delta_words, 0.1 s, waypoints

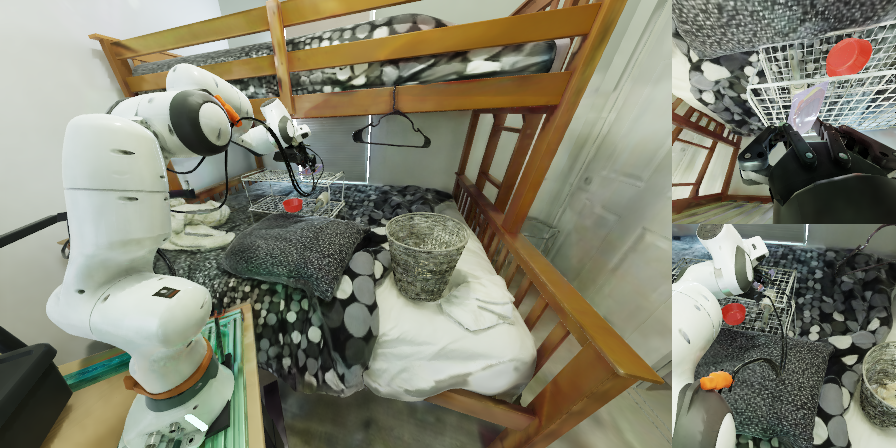R -142 232 998, 29 83 47, -86 1 51, 42. Camera 620, -2 48 88, 100 5 0

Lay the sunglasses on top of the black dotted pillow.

R left 23 down 4 near 49 ccw 2 tipleft 1 close 40
